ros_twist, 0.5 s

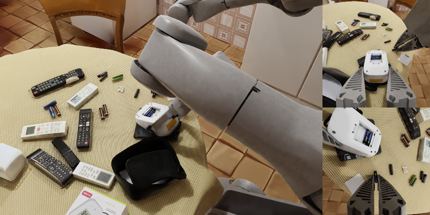R 659 -112 17, 14 21 -97, 92 34 21, 12. L 527 -7 63, 50 5 -86, 10 -99 0, 93. Camera 90 507 865, 44 -50 -75, -75 -66 0

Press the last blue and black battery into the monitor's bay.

right_twist: {linear: {x: -0.001, y: 0.003, z: 0.002}, angular: {x: 0.00, y: 0.00, z: -0.01}}
right_gripper: {position: 0.003}
left_twist: {linear: {x: 0.000, y: 0.000, z: 0.000}, angular: {x: 0.00, y: 0.00, z: 0.00}}
left_gripper: {position: 0.053}
